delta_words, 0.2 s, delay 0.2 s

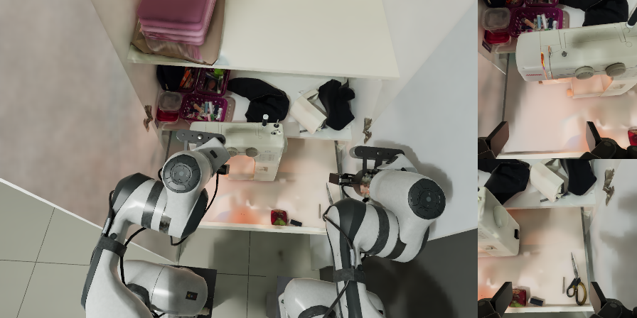R 345 782 307, 2 88 47, 100 2 -8, 90. L -88 789 348, 2 89 45, 99 3 -11, 90. Camera 1168, 2 91 42, 100 -2 0

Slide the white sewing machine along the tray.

R left 16 down 54 away 37 tipnear 2 cw 13 tipleft 11
